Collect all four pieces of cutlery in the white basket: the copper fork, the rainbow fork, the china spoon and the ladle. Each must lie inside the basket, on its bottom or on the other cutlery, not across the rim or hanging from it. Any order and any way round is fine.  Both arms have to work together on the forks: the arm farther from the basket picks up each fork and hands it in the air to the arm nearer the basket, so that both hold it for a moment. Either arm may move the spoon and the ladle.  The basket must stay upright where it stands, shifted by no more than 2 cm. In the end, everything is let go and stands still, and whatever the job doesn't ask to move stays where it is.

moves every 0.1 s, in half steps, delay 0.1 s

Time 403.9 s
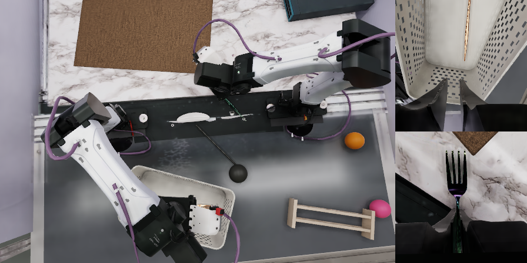C583 R515708310473591530567495574004 L482679224507600497495497400019

R498470504 L521470566485474489500
R493462516499506508497 L521458568481472485500
R488454529499510514497 L521462566481472485500
R483446537499512518497 L523472578483468487500
R477442548496514524497 L526474586483464487500
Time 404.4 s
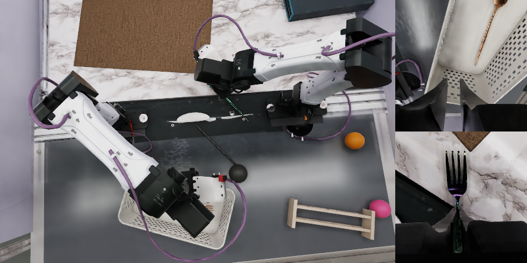C583 R516706311474593527569497573004 L485677238511599493511492401019

R474444552494516528497 L524472586481464485500
R474450554494516528497 L521472578481466485500
R472450558492516530497 L518474579481466483500
R462446561493516536497 L518476579483468481500
R457444563493516536497 L517480573485470483500
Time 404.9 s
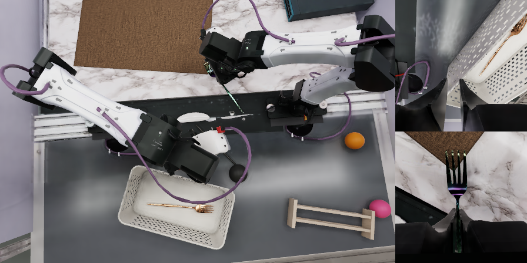C583 R514701320469592524577509563004 L488675257520597489535483408019

R455440565495516540497 L519478575485470481500
R453436567495516540497 L521478578485470481500
R455440565497516538497 L517482571485474481500
R455438569495518540497 L517480575485472479507
R455438571495518540497 L517480575486474477507
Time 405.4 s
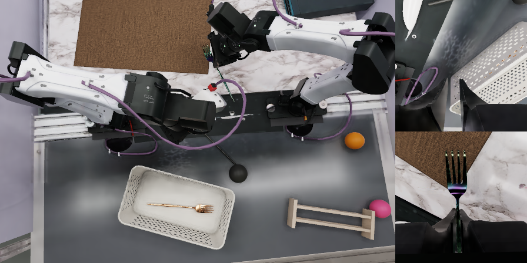C583 R511695331459588522583526550004 L490674274529595489554474420019

R457444565495518538497 L515480569487476479505
R457444569493520538497 L517480571488474477509
R455446571491520537497 L517480573488474477509
R457448567493520536497 L515482565490478477507
R457444571493520536497 L515480571492476475500
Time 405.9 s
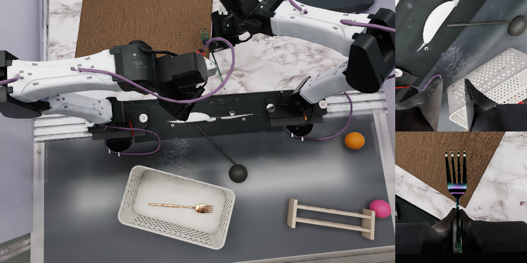C583 R507690342448583521583543536004 L491673290539592490568464436033

R457442571493522538497 L515480571492476473500
R459442569495520536497 L515480567492478475500
R463444568498520534497 L515478573492476473500
R466446562498518532497 L517478575492476471500
R466448554500514528497 L517480569492476473500
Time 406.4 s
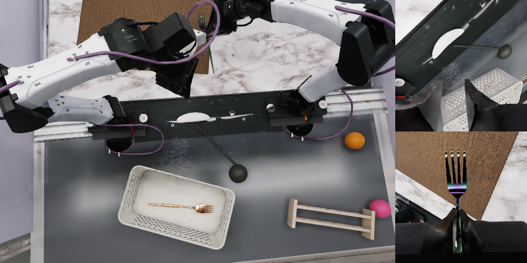C583 R503685352440577523580557521004 L491672305548588494576455454033

R471452548502512526497 L517482575492476473500
R473456540504510522497 L519482577492476473500
R478460535505508520497 L517486573494478475500
R480464531507506517497 L516486579494476474500
R482466527507504513497 L516482581494474472500
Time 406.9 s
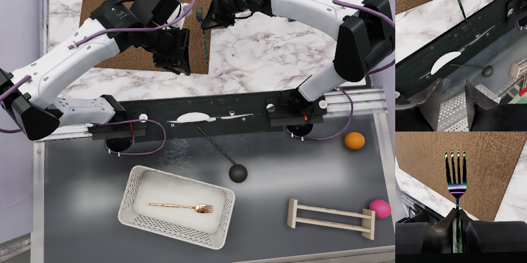C583 R501682356435573523576564513004 L491672320557582501579445474033

R482466525509502513497 L514482579494476474500
R482466523509502511497 L514482585494474474500
R484470521509502511497 L514480587492472471500
R487474519509502509497 L514474583494472472500
R491482515508502507497 L520478588496472470500
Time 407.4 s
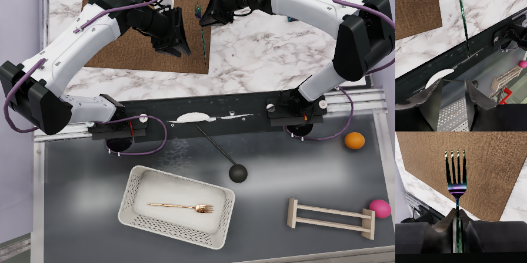C583 R499680358433570525574566513004 L490673335563577507578437492033

R495490508 L528482588496472470500
R500494504 L543496577500478472500
L552508562500484476500
L545504539503490480500
L546504525503494484500
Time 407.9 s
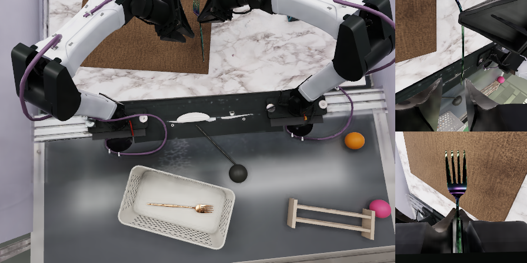C583 R498678360432568527573567514004 L493677348568572514572431507033

L545500517505498486500
L545502513507500488500
L537506513505500490500
L529504512505498492500
L525502514507496492500
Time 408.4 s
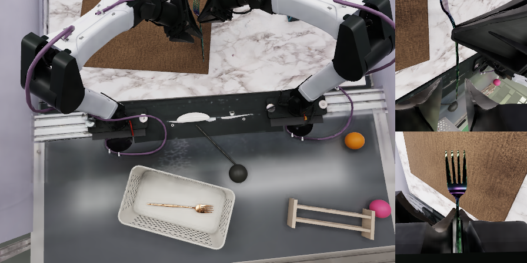C583 R498678360432568527573567514004 L499681349570570514570429508033

L525500514507496492500
L523500512507498492500
L519496513504498494500
L517496513504498494500
L517496511504498494500
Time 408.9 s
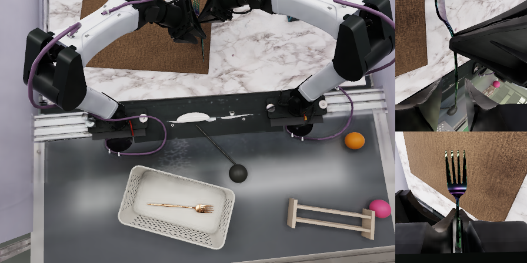C583 R498678360432568527573567514004 L501684350570569515569428508033

L517492509506498494500
L515490509506498494500
L511488509504498494500
L509488509504498494500
L507488509504498494500
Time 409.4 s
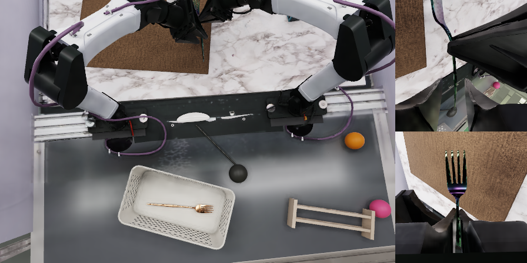C583 R498678360432568527573567514004 L502684350571569515569428507033

L507490509504498494500
L508490507504498494500
L506492504
L504494502
L502494500
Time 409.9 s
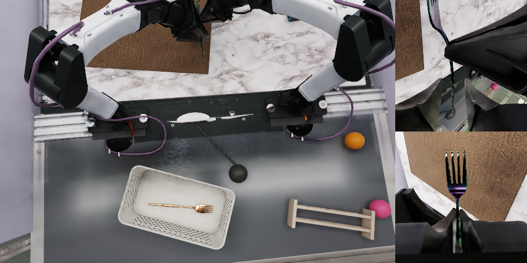C583 R499678360432568527573567514004 L503684351572568517567427507033

L500496498
L500496498
L500496498
L500496498
L500496498
L500496498
L498496498
L498496500
L498496500
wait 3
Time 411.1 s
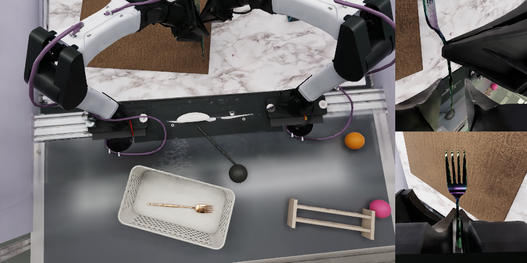C583 R499678360432568527573567514004 L503683351572567518567426507033

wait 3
L498502498
L496504498
L496504498498502502467
L496504498498502502467
L498504496498502502479
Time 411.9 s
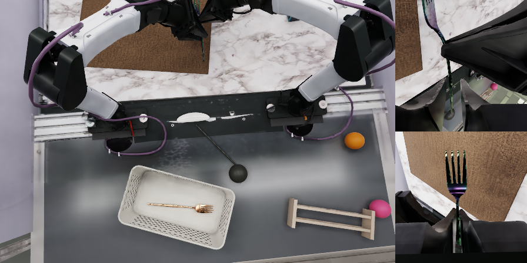C583 R499678360432568527573567514004 L503683351572567518567426507013

hold
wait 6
R498502500500498500519
R498500500500500500519
R498500500500498500516
L502500504
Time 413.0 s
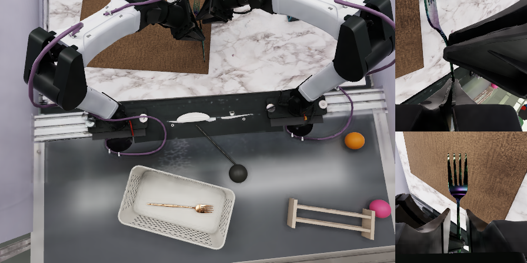C583 R499678360432568527573567514021 L503683350572568516568427507004

L501500508
L501500508
R500506498 L501500508
R500506498 L501500508
R500506498 L501498508
R506500498 L501498508
R512494499 L501498508
R524480502 L502498506
R538466501 L502498506
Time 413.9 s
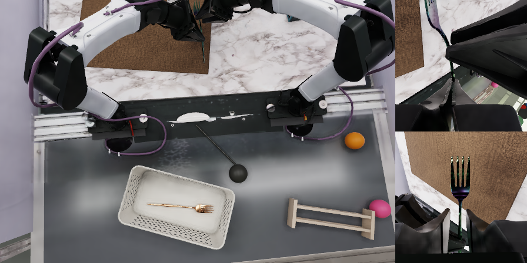C583 R499678360432568527573567514022 L503684350572568515568427507004

R546454499 L498492498
R550446496 L493486487
R541452491 L487480459506506504499
R533466486 L483474431508512507499
R519486481 L479476404511522513498
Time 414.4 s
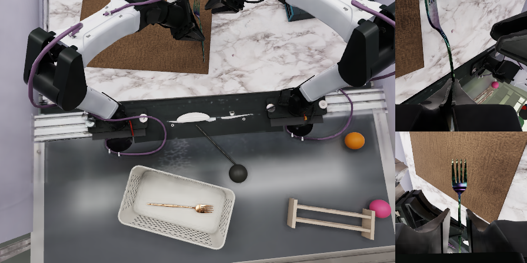C583 R506670363432567529572568514022 L503682349572568516568427506003

R513496481496496498500 L476488384509530519498
R509498485 L473508396504526522499
R507496488 L469524398502528528498
R507496488 L465530395504530532498
R507494488 L466528407504526528499
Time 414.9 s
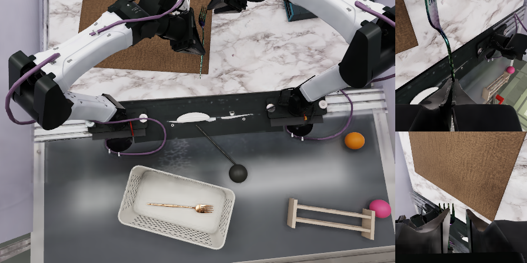C583 R507669362432568528573567514022 L504676334571570511571431486003

R505496490 L465522403506530528499
R505500492 L461518405510530529498
R502504496 L462518417508526527498
R501510492498498498500 L462514411510530527499
R497510486500494496500 L462510413512530527498
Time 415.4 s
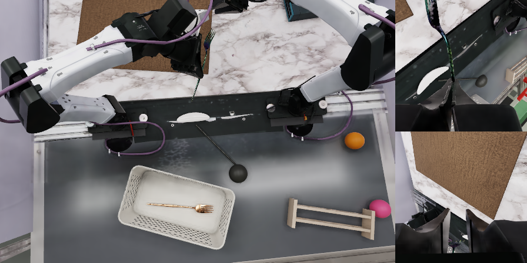C583 R508667361431567527572568515022 L503677317563578501573441466003

R497510486502494496500 L463508429510524523498
R492514471506486494500 L465500423512528523499
R487518457511478491500 L465494425515530521498
R485520455509478491500 L470492438515524519498
R484528441513472487500 L469492428515528519499
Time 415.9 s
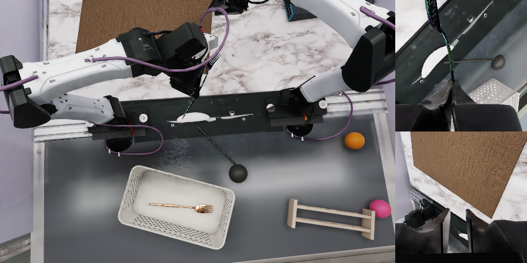C583 R507667358430567526572566522022 L501678301553585494570452447003

R486536437515468485500 L465492429517528521499
R490536443515472485500 L466494441515524519498
R488534439517468483500 L465496433515526521499
R488536439519466483500 L462502435516526523499
R492536445517472483500 L464506447514520523499
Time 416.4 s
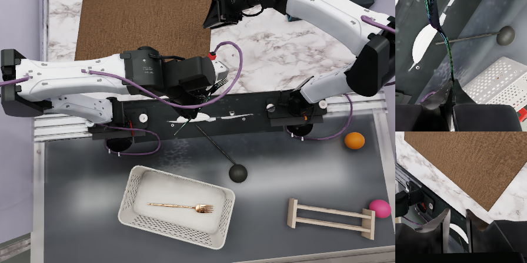C583 R504669348429569518569560542022 L500675286546588490558462428003

R492538441517470483500 L464504437516524523499
R494538441519468483500 L462504437518524523499
R494536449517472485500 L465504449517518521499
R494538443519468483505 L462504441517522521499
R494538441521468481505 L458504443519522521499
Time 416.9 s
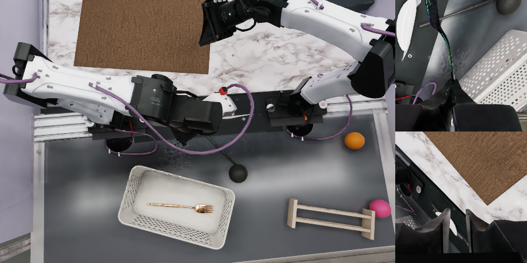C583 R501672336430571510561551561022 L498675271535593488542473414003

R496536448519472483500 L463502453519518519499
R496538444519470483516 L462502445521522519499
R498540444521470483516 L460504447523522520499
R499536452519472485511 L463502459523518518499
R498538446521470485514 L459504449523522518499
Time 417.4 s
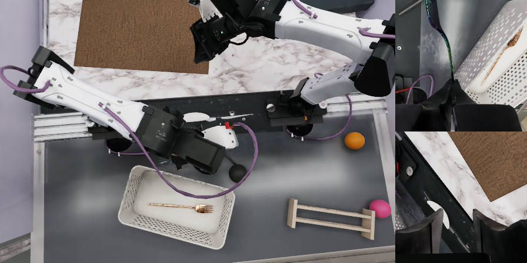C583 R498676326433575504548539578041 L495675256526596489525483405003

R498538446521470483513 L457502451525522518499
R500538450519472485509 L463500459523518516499
R500540448521470483500 L459502453525522516499
R500542450521470483500 L457504455525524516499
R499544454519472483500 L460502463525520514499
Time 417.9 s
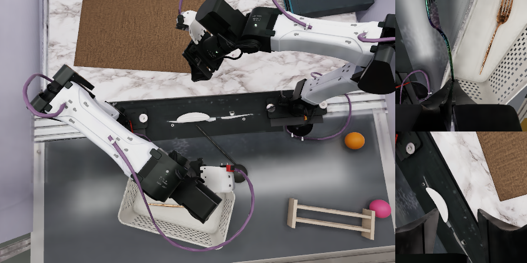C583 R497678315436577498532528591055 L491675240518598492505491401003

R498548446521468481500 L457512459525522514499
R496552444525466482500 L455518459527524512499
R497546456521474483500 L461516477525518510499
R495542452523470484500 L467538486524516508499
R493542451525468484500 L472556500522512508499
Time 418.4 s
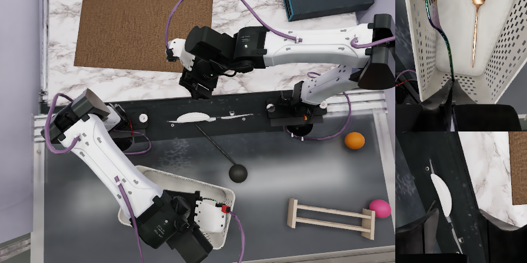C583 R496682303442581493511517598055 L486679226512599497487499401003

R493536461521474485500 L479548511520506505499
R489532457521472489500 L483570517518504503499
R487524463521476493500 L484584521516502503499
R485520461523476494500 L486590523514500503499
R483530461521476493500 L492586522512500501499
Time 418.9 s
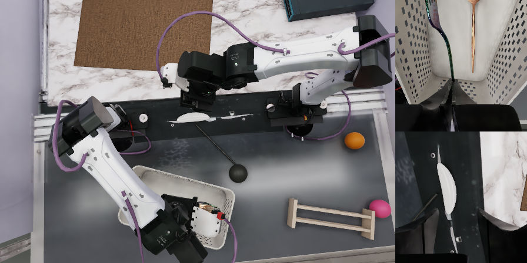C583 R496687295449585491493506600055 L484689224509600501483503401003

R484536471518482495500 L495578516510500499499
R487538483516486495500 L495570516508500499499
R487532487514490499500 L493556520510500499499
R489536491510494499500 L493546520510500499499
R490540495508496499500 L490538521512500501499
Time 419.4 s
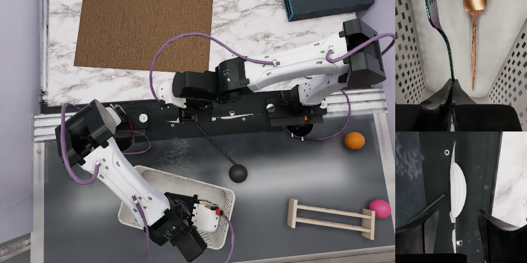C583 R495691289452587490481500598055 L485701224510600501483502401003

R492546497508498499500 L488536525512498501499
R498550498508500497500 L486534527514498503499
R500550496508500497500 L484534531514498503499
R500546496506500496500 L484530529514500503499
R500546498506500496500 L482530531514500503499
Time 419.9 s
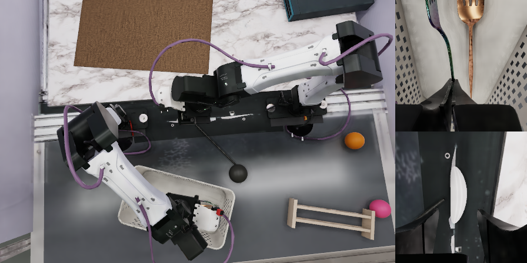C583 R494694289451587491479498598055 L485705223511599500483501401003

R502544500506502496500 L482526531514498503499
R502538500506502496500 L482522531516498503499
R502534500504502496500 L482518531516498503499
R502530500504500496500 L482516533516500503517
R504530498504500494500 L482514533516500503517
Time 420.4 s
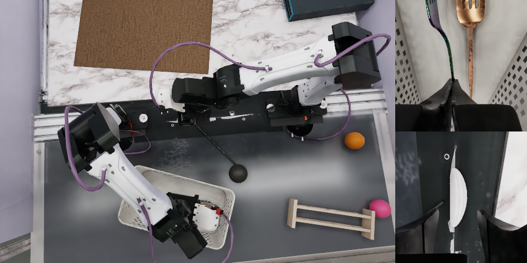C583 R494696289451586491479498598055 L486706223511599499483501401004

R506530498504502494500 L482514531514500503514
R506530500504502494500 L482512529514498505500
R506526498504502494500 L486506523510498505500
R504516500 L491502515508498503500
R500504500 L493502512506498502500
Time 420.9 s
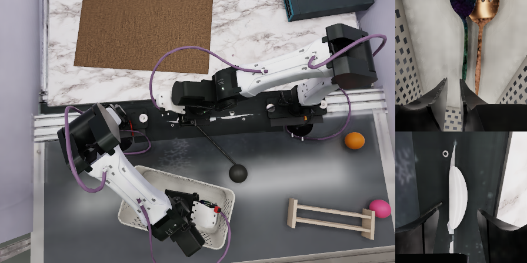C583 R495700289453588492478497598055 L484708226511599504483506402019

L495500508
L498500504
hold
hold
hold
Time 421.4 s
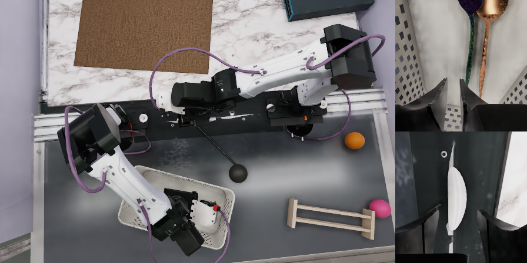C583 R494700289453588493479496598055 L483708227510599506483508402019

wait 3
R498506498 L500488498
R496514498500502500500 L500474498
R492526497 L500446496
R488536497500506500500 L502416494
R488534499 L507414488494500498500
